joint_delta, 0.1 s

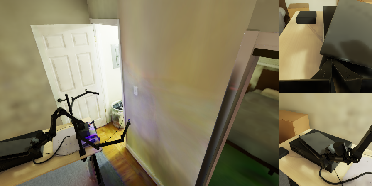R joints 25 121 51 45 20 9, 483 159 40, 92 6 -39, 6 -100 0, 0. Camera -85 1446 1167, -37 -80 -47, -91 42 0

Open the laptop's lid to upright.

R504537490579515497500
